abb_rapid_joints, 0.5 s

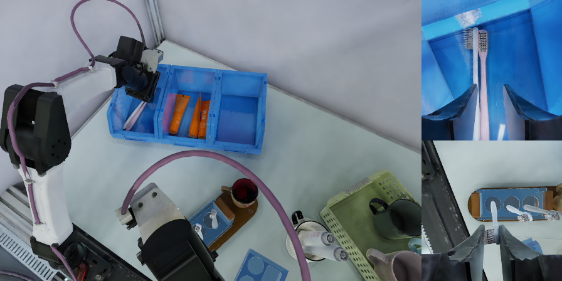R joints 66 88 94 -52 -4 -4, 156 55 276, 23 65 -72, 94 -33 0, 15. L joints 14 126 96 -30 0 7, 490 435 42, 48 11 -87, 14 -99 -5, 29. Camera 149 -28 770, 38 24 -89, 52 -86 -2
T_ROB_R: MoveAbsJ [65.7,88.4,93.7,-52.0,-3.8,-3.9], vmax, fine, tool0;
T_ROB_R: g_MoveTo 15.1;
T_ROB_L: MoveAbsJ [14.3,126.3,95.6,-30.4,-0.1,7.5], vmax, fine, tool0;
T_ROB_L: g_MoveTo 28.5;

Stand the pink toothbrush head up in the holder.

T_ROB_R: MoveAbsJ [65.6,92.2,86.7,-47.1,-3.9,-3.7], vmax, fine, tool0;
T_ROB_R: g_MoveTo 0.0;
T_ROB_L: MoveAbsJ [14.2,128.6,95.3,-30.1,-0.3,7.6], vmax, fine, tool0;
T_ROB_L: g_MoveTo 28.9;
